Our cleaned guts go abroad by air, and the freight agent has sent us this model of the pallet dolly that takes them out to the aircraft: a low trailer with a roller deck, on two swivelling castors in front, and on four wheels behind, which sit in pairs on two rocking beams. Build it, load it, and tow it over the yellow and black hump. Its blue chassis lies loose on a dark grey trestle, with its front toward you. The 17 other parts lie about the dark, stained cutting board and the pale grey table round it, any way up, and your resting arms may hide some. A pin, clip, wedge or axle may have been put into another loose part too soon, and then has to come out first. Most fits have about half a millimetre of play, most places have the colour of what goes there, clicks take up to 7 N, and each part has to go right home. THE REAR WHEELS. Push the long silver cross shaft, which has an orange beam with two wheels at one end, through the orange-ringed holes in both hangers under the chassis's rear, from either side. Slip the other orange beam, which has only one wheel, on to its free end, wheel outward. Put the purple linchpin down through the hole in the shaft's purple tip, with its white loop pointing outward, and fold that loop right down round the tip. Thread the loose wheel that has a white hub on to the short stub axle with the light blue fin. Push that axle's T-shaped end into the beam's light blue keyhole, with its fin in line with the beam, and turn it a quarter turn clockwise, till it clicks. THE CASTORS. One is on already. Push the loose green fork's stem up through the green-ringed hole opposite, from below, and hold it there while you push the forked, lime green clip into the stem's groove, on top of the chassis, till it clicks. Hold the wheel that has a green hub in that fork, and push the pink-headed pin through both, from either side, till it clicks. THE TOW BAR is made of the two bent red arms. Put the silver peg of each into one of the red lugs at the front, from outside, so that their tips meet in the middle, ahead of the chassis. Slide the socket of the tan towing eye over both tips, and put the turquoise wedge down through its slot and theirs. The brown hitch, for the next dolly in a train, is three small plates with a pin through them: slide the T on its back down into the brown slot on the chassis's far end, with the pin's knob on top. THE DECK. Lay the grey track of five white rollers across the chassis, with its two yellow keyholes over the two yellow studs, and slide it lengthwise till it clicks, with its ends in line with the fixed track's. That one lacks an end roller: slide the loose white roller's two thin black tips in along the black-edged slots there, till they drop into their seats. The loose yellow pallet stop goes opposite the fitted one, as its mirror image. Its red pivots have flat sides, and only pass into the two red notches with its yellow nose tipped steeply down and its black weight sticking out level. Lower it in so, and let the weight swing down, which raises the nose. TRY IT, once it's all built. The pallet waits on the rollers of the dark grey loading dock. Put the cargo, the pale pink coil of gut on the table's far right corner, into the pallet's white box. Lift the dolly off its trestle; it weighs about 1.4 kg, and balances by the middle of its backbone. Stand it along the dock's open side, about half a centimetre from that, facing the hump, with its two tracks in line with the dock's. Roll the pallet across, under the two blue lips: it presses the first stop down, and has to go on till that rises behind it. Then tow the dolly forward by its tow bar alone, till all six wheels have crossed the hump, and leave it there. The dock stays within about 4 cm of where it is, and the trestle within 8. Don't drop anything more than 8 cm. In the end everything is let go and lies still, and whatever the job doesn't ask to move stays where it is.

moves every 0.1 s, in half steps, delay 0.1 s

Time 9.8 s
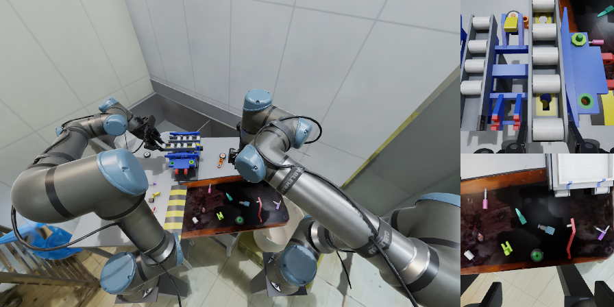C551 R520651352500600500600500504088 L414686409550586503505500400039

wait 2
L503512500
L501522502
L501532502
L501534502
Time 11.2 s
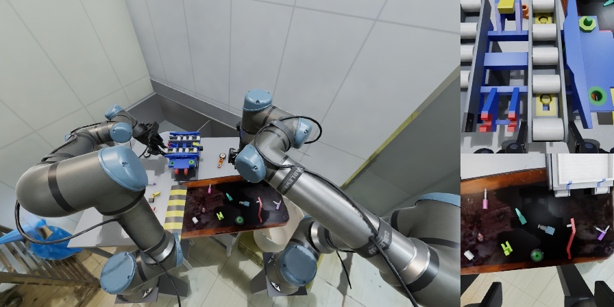C551 R520651352500600500600500504088 L414696410549587503505500400039

L500504497500500503490
L500504497
L499502498
L498502501
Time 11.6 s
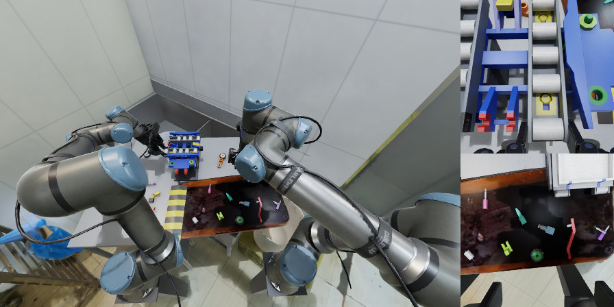C551 R520651352500600500600500504088 L414697410548587503505500400039

hold
L500502503500500503490
L501502502
hold
L500506500
L499510498
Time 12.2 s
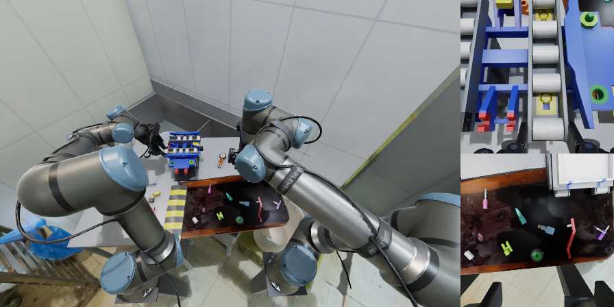C551 R520651352500600500600500504088 L414697410547588503505500400039

L499510498
L502506499
L502504499
L502504499
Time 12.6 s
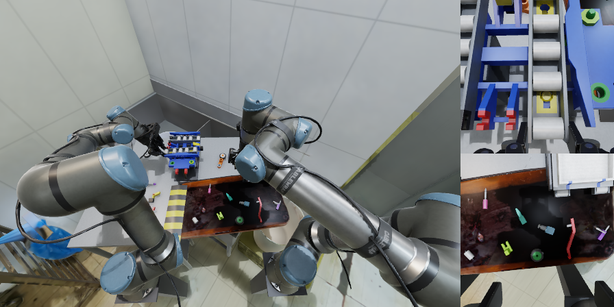C551 R520651352500600500600500504088 L414698410547588503506500400039

L502504499
L503502497
L503502497
L503502497
L503502497
L503502497
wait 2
L503502497
L503498497499500508490
L502494499500498516490
L500494497498498514490
L499498498501500507490
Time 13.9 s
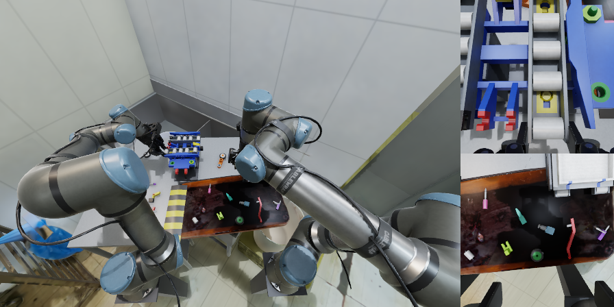C551 R520651352500600500600500504088 L414697410541591503506500400039

hold
L497500503500500503490
L500498503
L501498502500500503490
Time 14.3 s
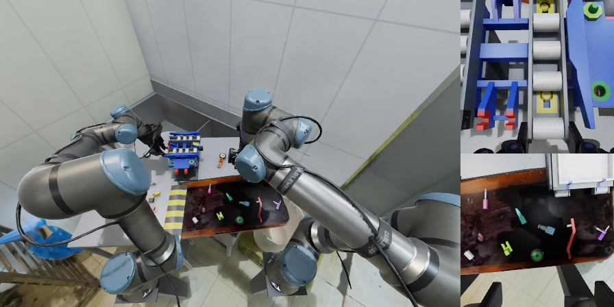C551 R520651352500600500600500504088 L414697410540592503506500400039

L503500500501500504490
L502500499
L500500497
L500500497500500503490
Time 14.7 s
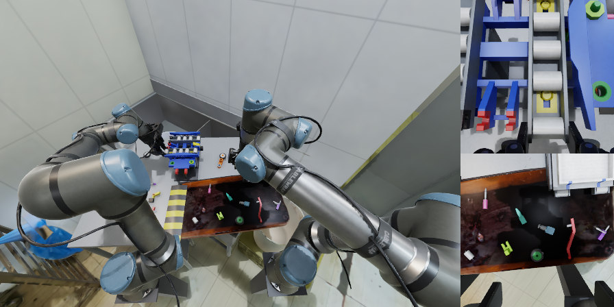C551 R520651352500600500600500504088 L414697410538592503506500400039

L497500500
hold
L498504501
L500508500
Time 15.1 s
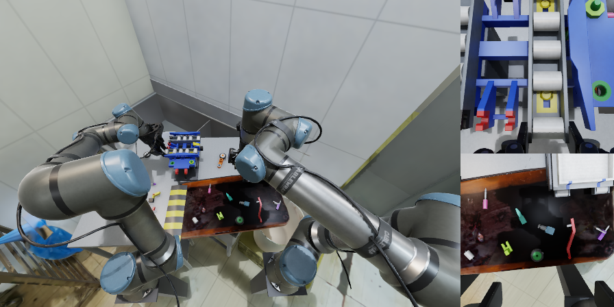C551 R520651352500600500600500504088 L414698410537593503506500400039

L500508500
L502504499
hold
hold
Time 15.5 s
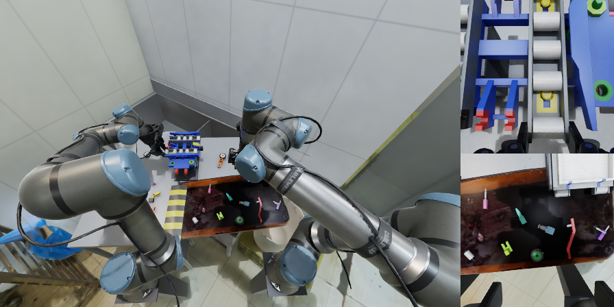C551 R520651352500600500600500504088 L414698410537593503507500400039

L503502500
L504502499
L508502501
L513502500
L516502500
L516502500
L510502500
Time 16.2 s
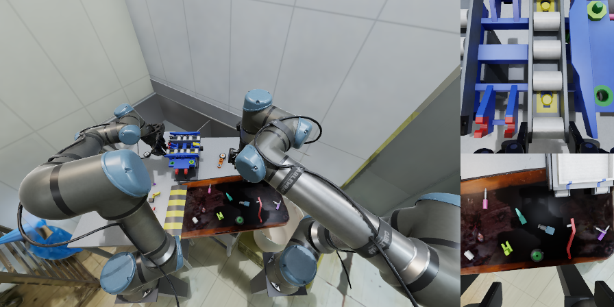C551 R520651352500600500600500504088 L415698410537593503506500400039

L508502501
L506500501
hold
hold
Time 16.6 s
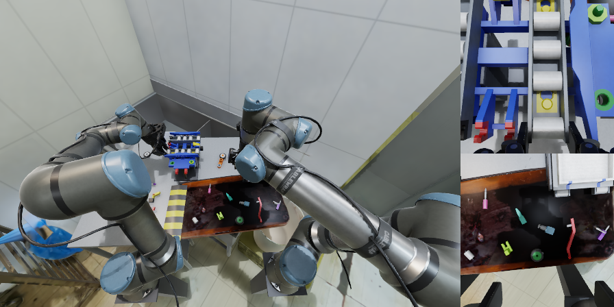C551 R520651352500600500600500504088 L416698410537593503506500400039

hold
L502500499501500502514
L502500499501500502505
L502500499500500500505
hold
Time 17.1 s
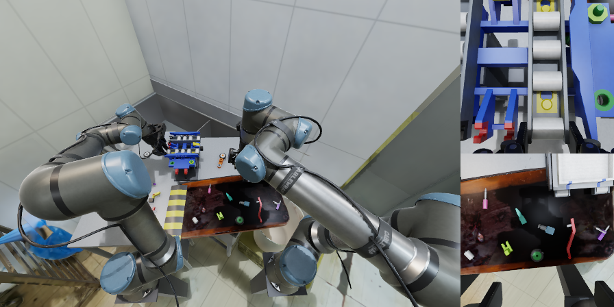C551 R520651352500600500600500504088 L416698410536593503507501400040

L498492501
L496486501
L489470499
L482458499
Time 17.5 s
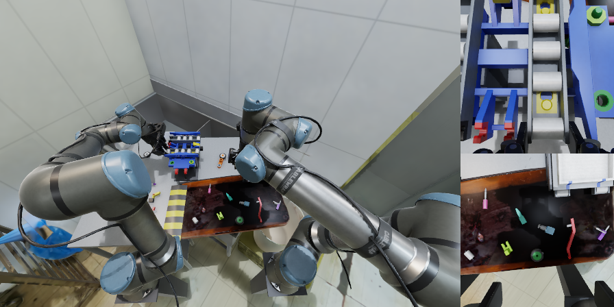C551 R520651352500600500600500504088 L416697410537593502506500400040

L480458501
L484468500
L493484498
L494490499
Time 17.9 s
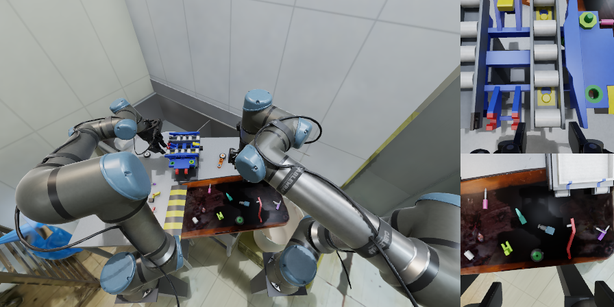C551 R520651352500600500600500504088 L414691410537593503507500400044

L498498501
L498498501
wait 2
L504490492500504503500
L509482482501506504500
L528476449502518509500
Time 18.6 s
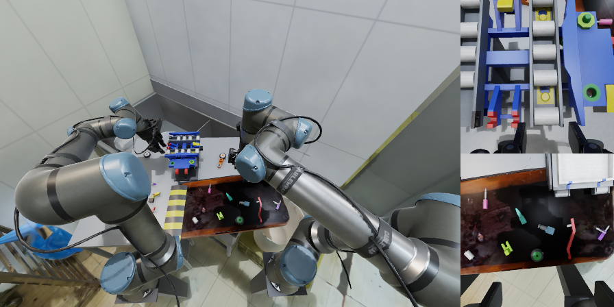C551 R520651352500600500600500504088 L414690409536593502505500400044

L543480422503526510500
L563488390503536513500
L569494378504540515500
L576504367505542516500
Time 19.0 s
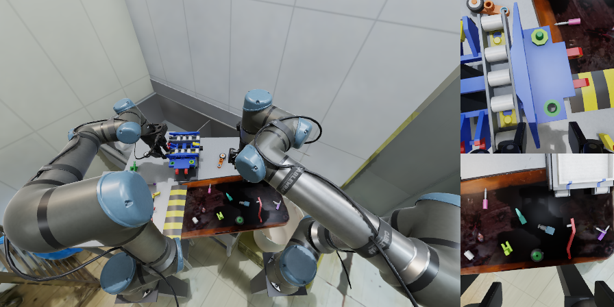C551 R520651352500600500600500504088 L422686394530596498488502401044

L574508369505542516500
L574518371505542516500
L572524373505542516500
L572536373507542515500
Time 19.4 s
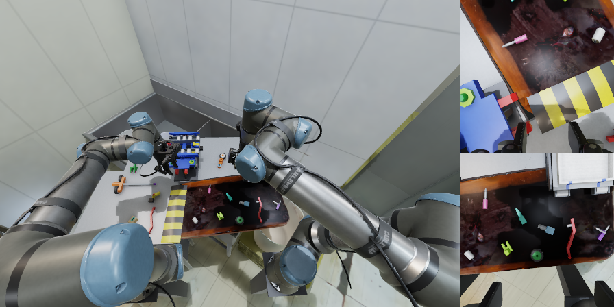C551 R520651352500600500600500504088 L437689367517598495459502409044

L572540376507542515500
L570554380508540514500
L567562382508538514500
L560584393507534512500
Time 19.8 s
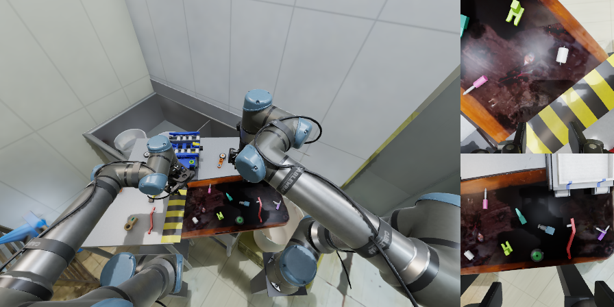C551 R520651352500600500600500504088 L449696348508600496439502421044

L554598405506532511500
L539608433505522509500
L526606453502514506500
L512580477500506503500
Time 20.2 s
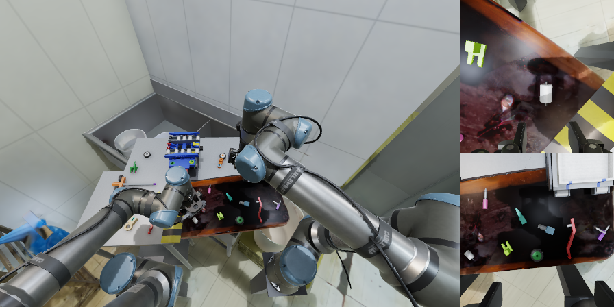C551 R520651352500600500600500504088 L458716331501600500425500434044

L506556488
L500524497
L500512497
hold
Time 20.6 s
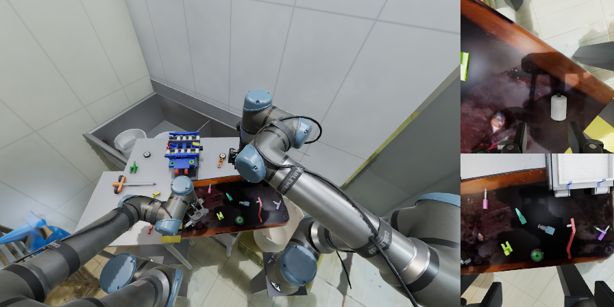C551 R520651352500600500600500504088 L459723330500600500424500435044

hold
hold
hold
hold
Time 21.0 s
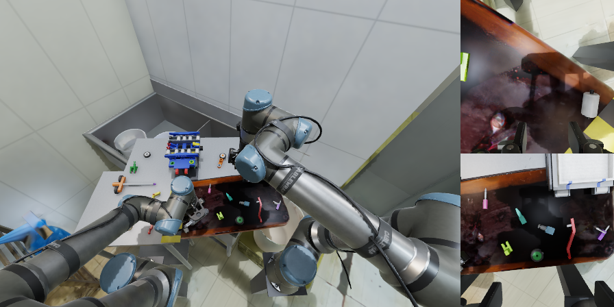C551 R520651352500600500600500504088 L459723330500600500424500435044

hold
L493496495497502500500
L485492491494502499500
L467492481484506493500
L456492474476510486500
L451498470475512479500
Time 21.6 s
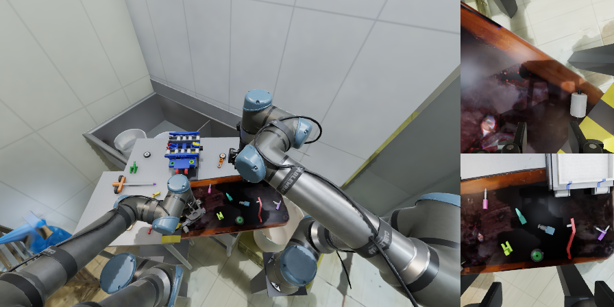C551 R520651352500600500600500504088 L454722326504599490422497438044

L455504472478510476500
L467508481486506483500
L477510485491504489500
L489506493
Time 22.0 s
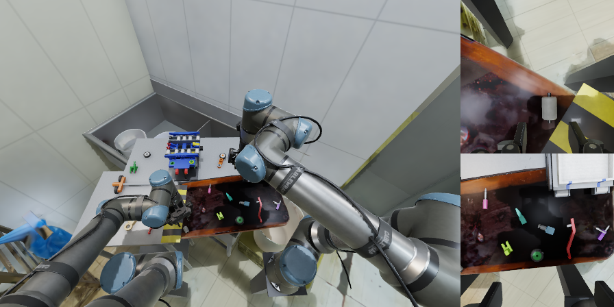C551 R520651352500600500600500504088 L448723322514597480419500442044

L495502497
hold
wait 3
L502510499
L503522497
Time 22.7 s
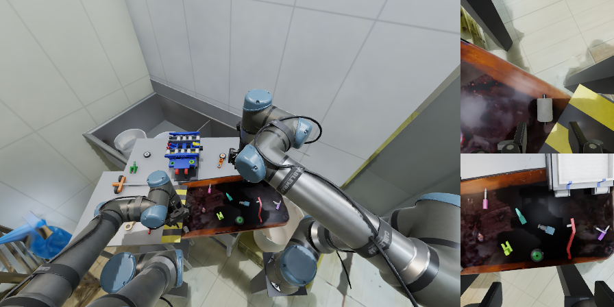C551 R520651352500600500600500504088 L447724322515597479418500442044

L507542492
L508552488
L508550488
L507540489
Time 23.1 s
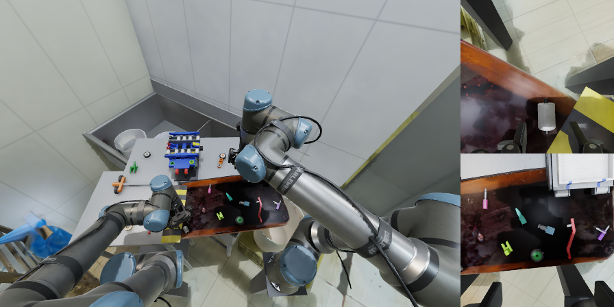C551 R520651352500600500600500504088 L448731321515597479418500442044

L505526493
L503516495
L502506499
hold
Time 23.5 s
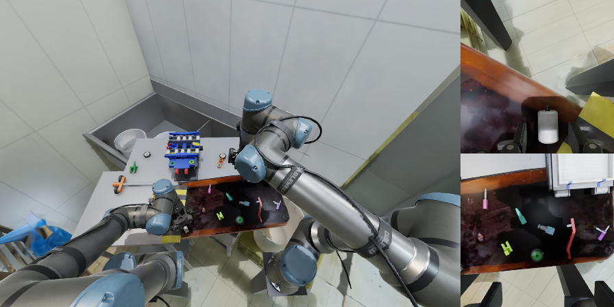C551 R520651352500600500600500504088 L449735320515597479418500442044

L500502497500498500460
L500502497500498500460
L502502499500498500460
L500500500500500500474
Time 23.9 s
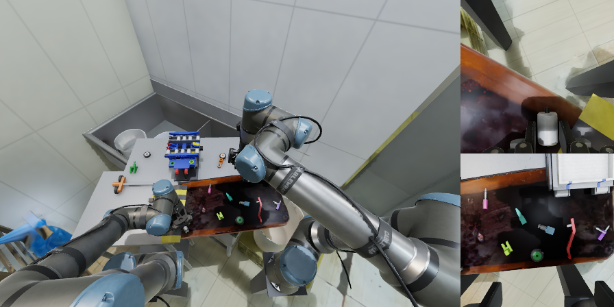C551 R520651352500600500600500504088 L449736319515597479419500442023

L500500500500500500481
L499498498500500500481
L498500501500500500481
hold
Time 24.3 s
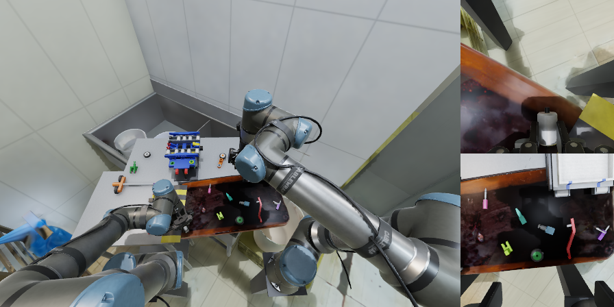C551 R520651352500600500600500504088 L449735319515597479419500442019

hold
hold
L500488500
L500478500
L500456500
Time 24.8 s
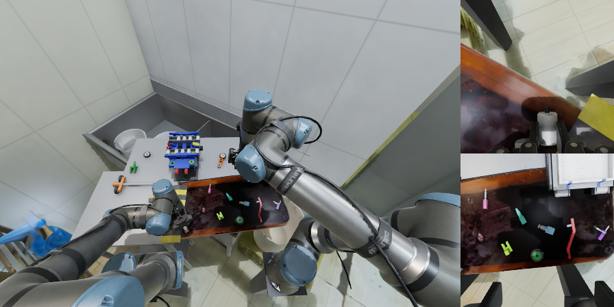C551 R520651352500600500600500504088 L449734319515597479419500442019

L500444500
L500448500
L500462500
L500482500
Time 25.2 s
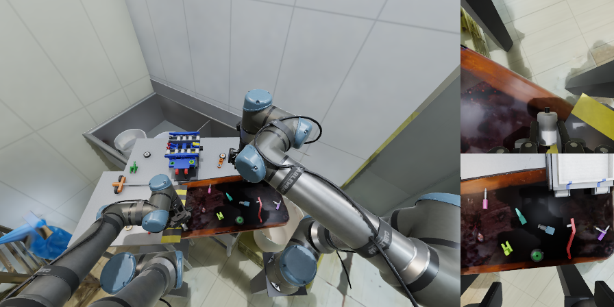C551 R520651352500600500600500504088 L449726319515597479419500442019

L500492500
hold
hold
L503496510
L508492519501498502490
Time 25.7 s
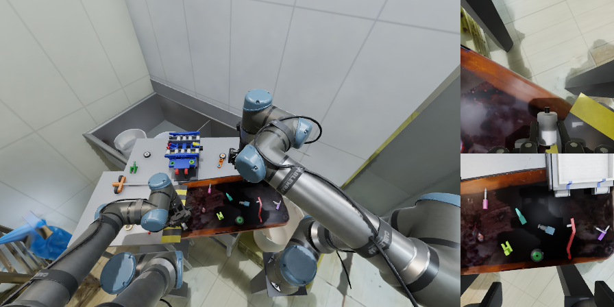C551 R520651352500600500600500504088 L449724319515597479419500442019

L522492549501490502490
L534496571501484502490
L548510598500478500490
L554520605500476500490
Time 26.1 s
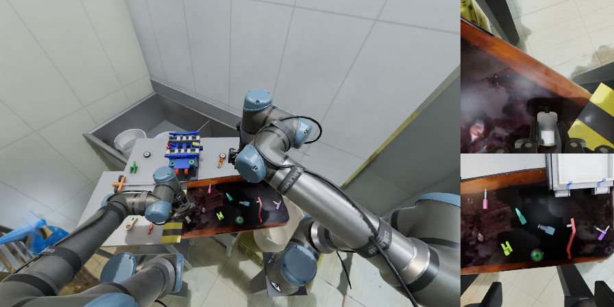C551 R520651352500600500600500504088 L454723331516597481424500435019

L548532592500478500490
L538536570498484501490
L520538535498492501490
L510538515
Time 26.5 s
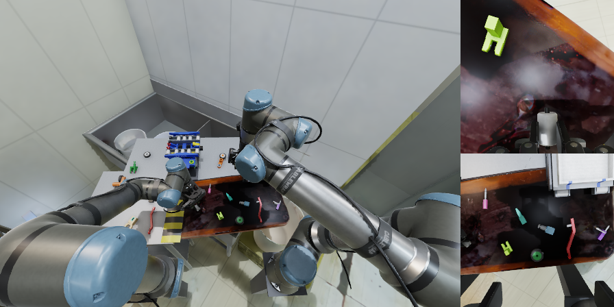C551 R520651352500600500600500504088 L462729346518597483432499427019

L502532499
L500526497
L500516497
L502512499
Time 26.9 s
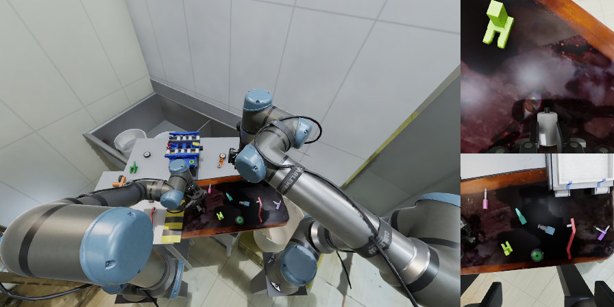C551 R520651352500600500600500504088 L462734346518597483432499427019

L502506499
hold
hold
hold
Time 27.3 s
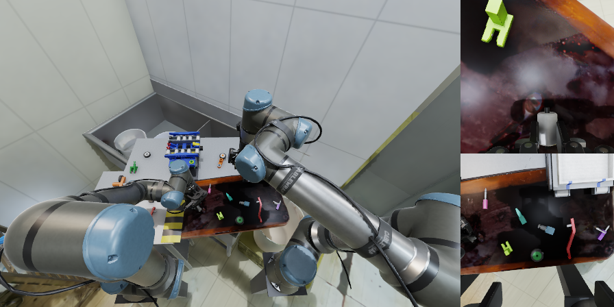C551 R520651352500600500600500504088 L462735346518597483432499427019

L500500497499500498520
L500500497499500498520
L499500498500500500520
L500500500500500500512
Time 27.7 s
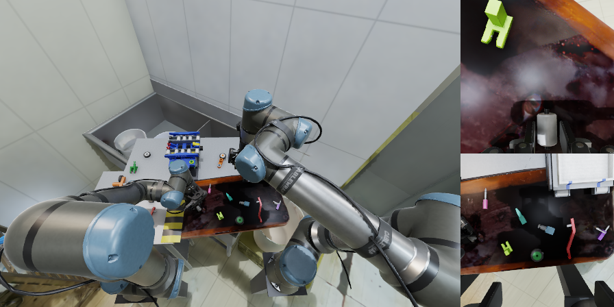C551 R520651352500600500600500504088 L462735345518597482432499427039

L497490503
L497480503
L493462508
L492452512
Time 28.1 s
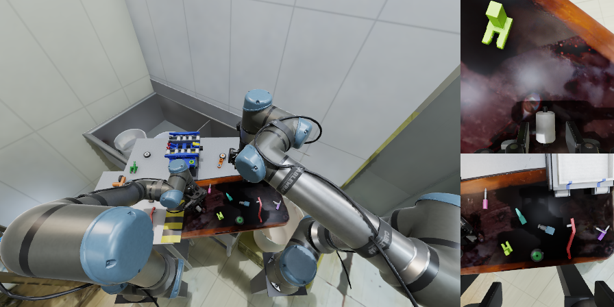C551 R520651352500600500600500504088 L461732346518597482432499427039

L493452511505500503500
L497462505506502508500
L505476496516502520500
L510484490525502528500
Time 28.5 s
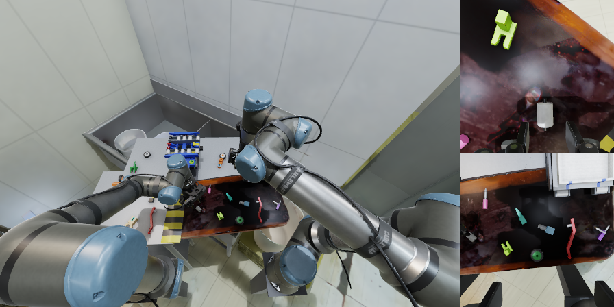C551 R520651352500600500600500504088 L461725347513598486431499427039

L512492490527500527505
L508496491521498519505
L505500496509498508505
hold
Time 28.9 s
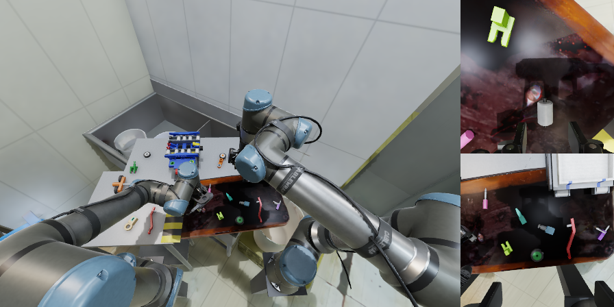C551 R520651352500600500600500504088 L462724345499600500432500427044

hold
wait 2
L498512501
L498522501
L498542501
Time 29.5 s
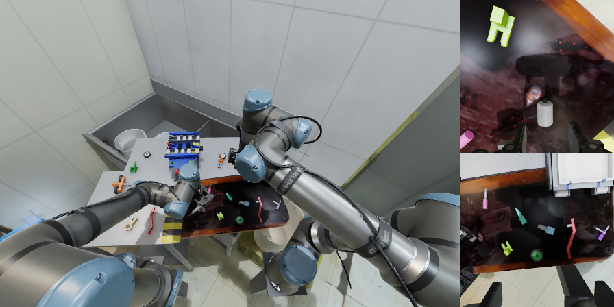C551 R520651352500600500600500504088 L462725345500600500432500427044

L498552501
L500552500
L500542500
L500526500
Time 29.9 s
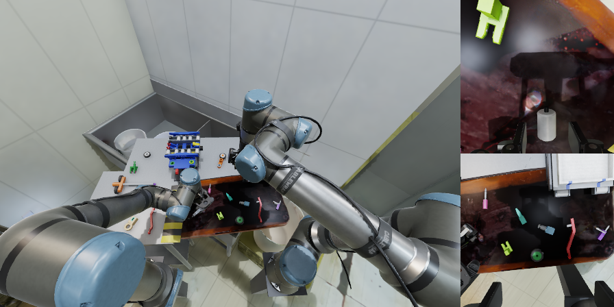C551 R520651352500600500600500504088 L462734345500600500432500427044

L500516500
L500506500
hold
L500502500500500500460
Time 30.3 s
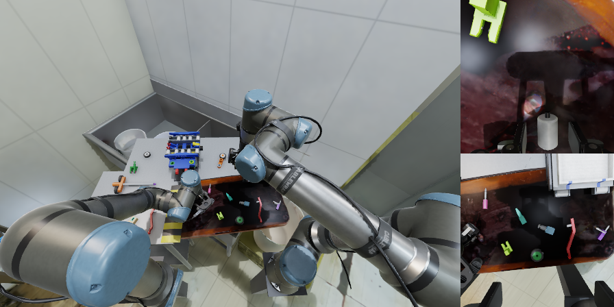C551 R520651352500600500600500504088 L462736345500600500432500427044

L500502500500500500460
L500502500500500500460
L500500500500500500473
L500500500500500500480
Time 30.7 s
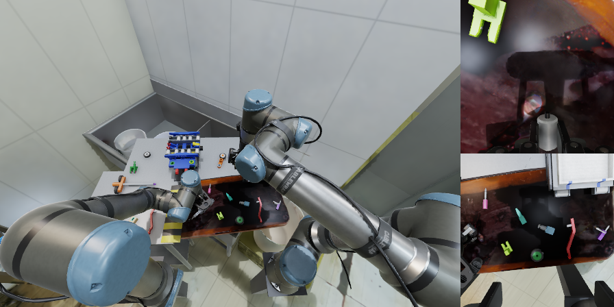C551 R520651352500600500600500504088 L462736345500600500432500427020

L500500500500500500480
L500490500500500500481
L500480500
L501456502
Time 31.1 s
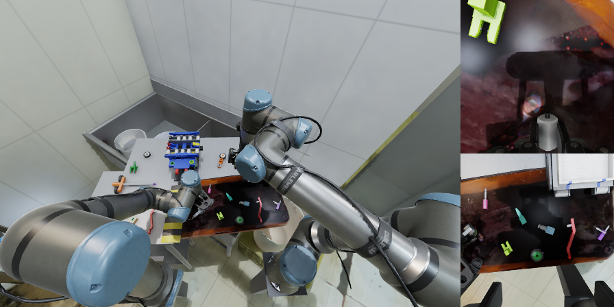C551 R520651352500600500600500504088 L462735345500600500432499427020

L501440502
L501444502
L501460502
L501482502
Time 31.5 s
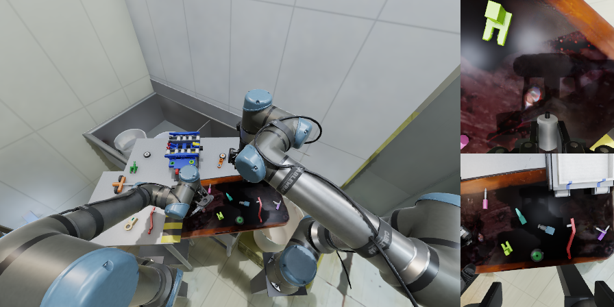C551 R520651352500600500600500504088 L462726345500600499432499427020

L501490502
hold
hold
L495492509
L489484519
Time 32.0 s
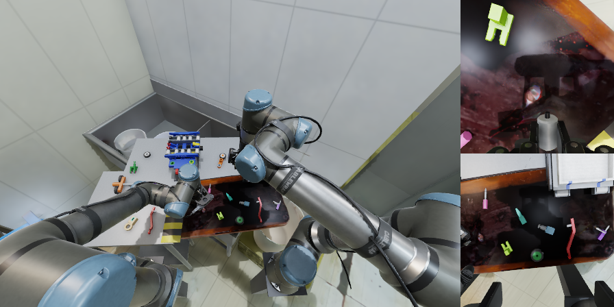C551 R520651352500600500600500504088 L462725345500600500432499427020

L474462541502506499490
L464446557502510499490
L446426577500522500490
L435418583500528500490
